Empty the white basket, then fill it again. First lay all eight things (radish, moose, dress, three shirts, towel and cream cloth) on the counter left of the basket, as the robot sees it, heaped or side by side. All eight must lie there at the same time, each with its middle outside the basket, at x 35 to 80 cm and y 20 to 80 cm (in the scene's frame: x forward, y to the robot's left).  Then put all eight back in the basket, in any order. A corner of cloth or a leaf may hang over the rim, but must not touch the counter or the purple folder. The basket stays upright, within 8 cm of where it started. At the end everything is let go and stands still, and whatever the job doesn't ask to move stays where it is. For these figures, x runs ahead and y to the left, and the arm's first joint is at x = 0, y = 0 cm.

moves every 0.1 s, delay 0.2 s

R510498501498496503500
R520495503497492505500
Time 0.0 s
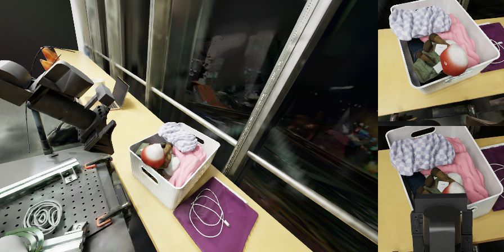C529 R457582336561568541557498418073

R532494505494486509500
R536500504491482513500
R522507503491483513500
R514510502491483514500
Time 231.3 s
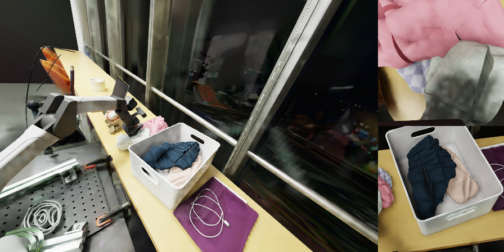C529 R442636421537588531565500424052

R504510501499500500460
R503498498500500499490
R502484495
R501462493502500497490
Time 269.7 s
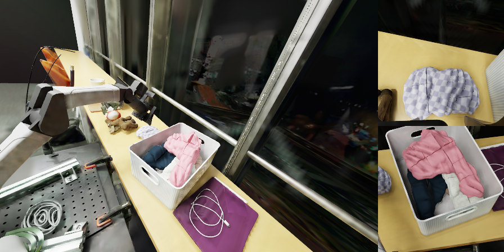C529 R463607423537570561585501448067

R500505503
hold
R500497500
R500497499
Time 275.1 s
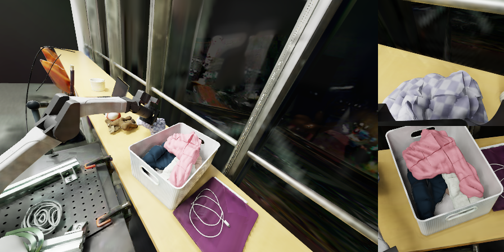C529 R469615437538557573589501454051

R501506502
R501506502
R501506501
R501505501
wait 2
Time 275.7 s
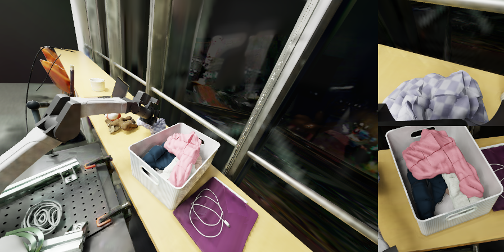C529 R469616437538557573589501454051

R501495501
R500494501
R500494501
R500495500
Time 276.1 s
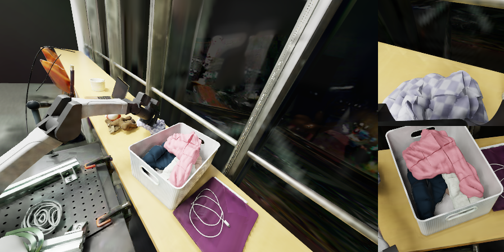C529 R469617437537557573589501454051

R500496500
R502481498502501499490
R504465496505501498490
R507443494508502496490
R509424490511502494490
R507427491511502494490
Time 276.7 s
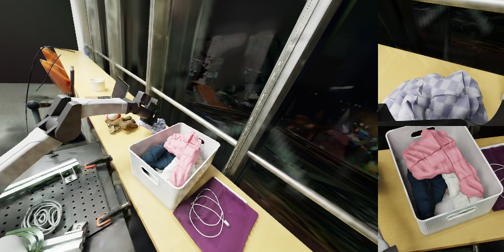C529 R470616437538556573589501454050

R508413490514501493490
R507410490515501492490
R513413484515501492490
R520413478516502492490
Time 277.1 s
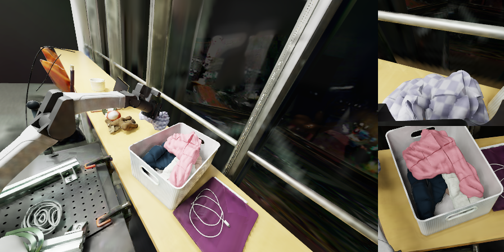C529 R473600435542548577588500452050

R515430482513501493490
R519440479511501494490
R518451477508500495490
R519457475507499496490
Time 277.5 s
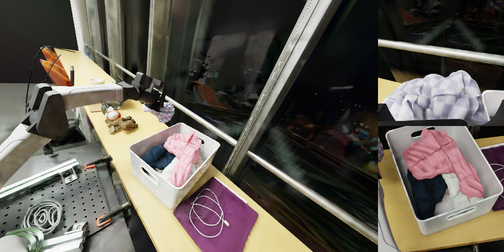C529 R480582430547537580586501449050

R513462480506499496490
R516463476505499496490
R517464473505498496490
R520465470505498497490
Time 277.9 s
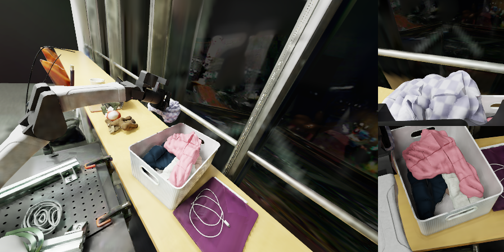C529 R488578423549534580585501447050

R514467474505498497490
R516470473504499497490
R515471473504498497490
R517473472504497497490
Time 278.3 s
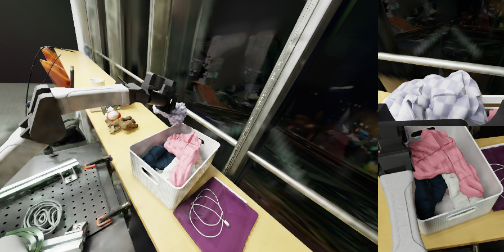C529 R498576415551532580584501446050

R512474477504497497490
R515478475504498497490
R517482475503498497490
R519486474503498497490
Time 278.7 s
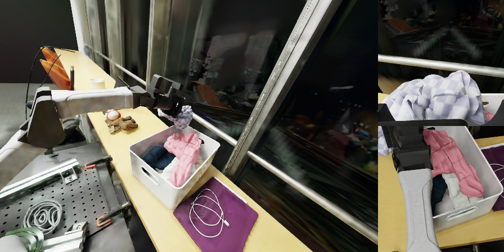C529 R506575407551532580584502445050

R513486481503498497490
R512499486501498498490
R511513492499497500490
R508521496497496501490
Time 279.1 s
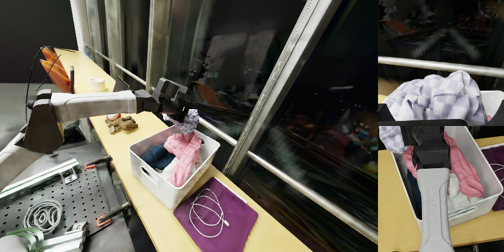C529 R513575398553531579583502444050

R507535500495497503490
R505543502494498504490
R502543503494498505490
R500536503495498504490
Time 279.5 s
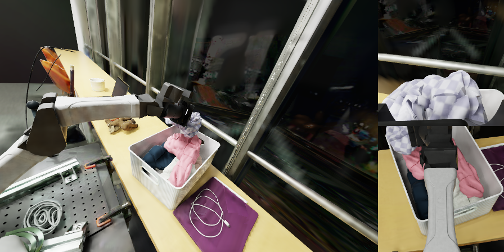C529 R516579396552532579584501445050

R499533503495498504490
R498532503495499504490
R498531503495499504490
R497529503496499504490
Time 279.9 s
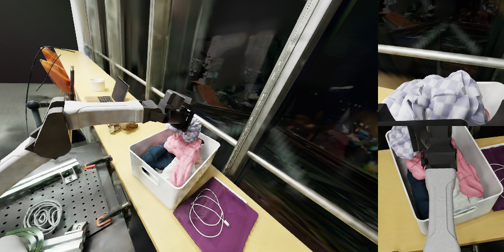C529 R518586397551536578584500446050

R497527503496499504490
R496528503496499505490
R496530503496499505490
R496530504496500505490
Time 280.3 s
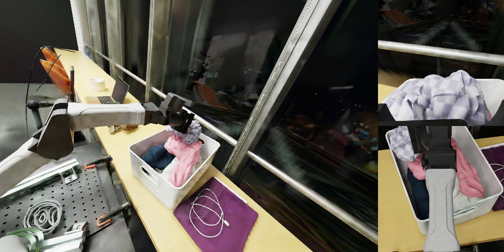C529 R518589397550537578584500446050

R496528504496500505490
R496525503496500504490
R496524502496500504490
R496521502497500504490
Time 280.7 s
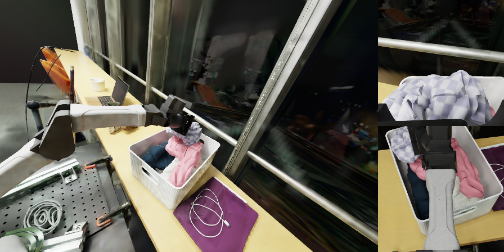C529 R518592397550539578584500446050

R496520501497500504490
R496519501497500504490
R496519501497500504490
R497517500497500504490
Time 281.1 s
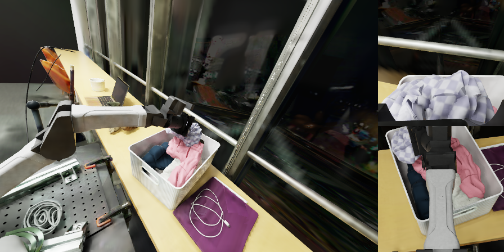C529 R519593397549539578584500446050

R497516499497500503490
R498513498498500503490
R498510498498501503490
R498506499
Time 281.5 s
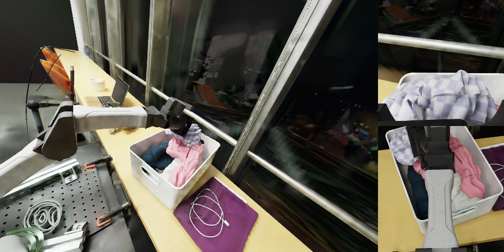C529 R518595398548541577585500447050

R498504499
R498503499
R498503499
R498503499
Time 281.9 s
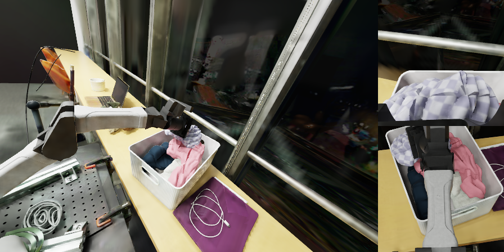C529 R518596398549542577585500447050

R499502499
R499502499
hold
R500498501
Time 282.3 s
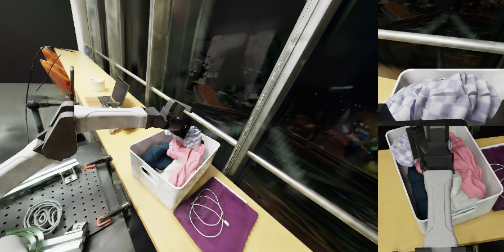C529 R517597397548543576584501446050

R500497501
R501496501
R501496501
R501496501
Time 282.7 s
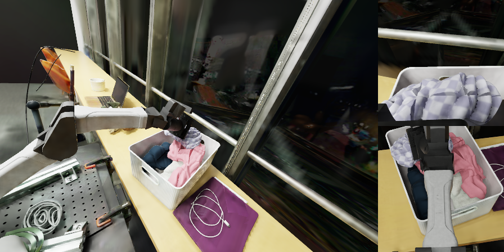C529 R517598397548544576584502446050

R500496501
R503503499
R506509498
R508514496
R510518495
R509516495500499499518
R507514495499500500518
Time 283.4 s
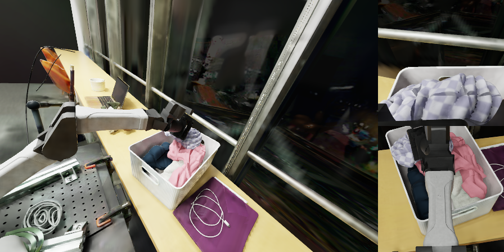C529 R518599397548542577584502446050

R506514494498500500518
R503516496498500501509
R502513497
R503506497
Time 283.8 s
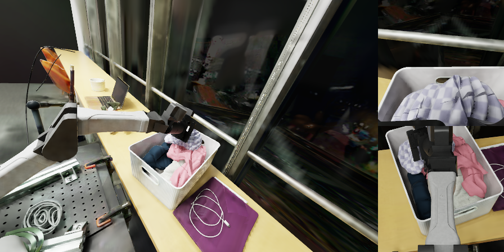C529 R519601397548542577584502446069

R503500498
R503497498
R503497498
R501482496
